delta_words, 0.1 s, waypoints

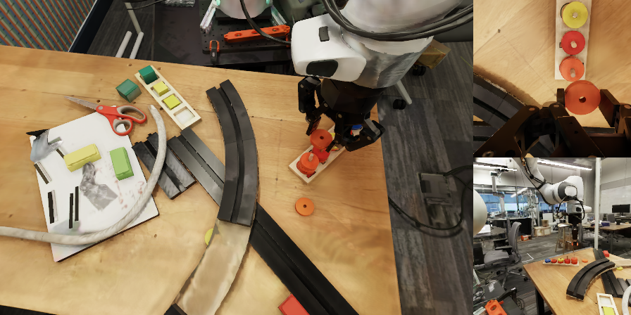R 147 397 242, -1 100 1, 67 1 -74, 36. Camera 535, 0 89 45, 100 0 0

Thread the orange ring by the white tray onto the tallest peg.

R right 1 down 15 away 3 tipaway 0 close 36
